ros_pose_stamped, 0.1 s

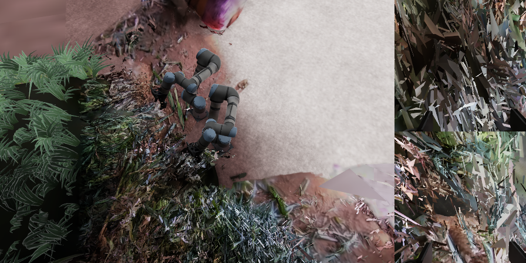R 381 -257 494, 49 3 -87, 2 -100 -3, 88. L 376 265 493, 49 0 -87, 0 -100 -1, 88. Camera 555 643 1993, -20 -33 -92, -85 52 0
right_pose: {position: {x: 0.3810, y: -0.2565, z: 0.4943}, orientation: {x: -0.967, y: -0.006, z: -0.255, w: 0.016}}
right_gripper: {position: 0.0876}
left_pose: {position: {x: 0.3759, y: 0.2651, z: 0.4933}, orientation: {x: -0.967, y: 0.003, z: -0.255, w: 0.002}}
left_gripper: {position: 0.0876}

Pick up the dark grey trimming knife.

right_pose: {position: {x: 0.3753, y: -0.2709, z: 0.4857}, orientation: {x: -0.968, y: -0.026, z: -0.249, w: 0.018}}
left_pose: {position: {x: 0.3722, y: 0.2748, z: 0.4922}, orientation: {x: -0.974, y: -0.023, z: -0.224, w: 0.000}}
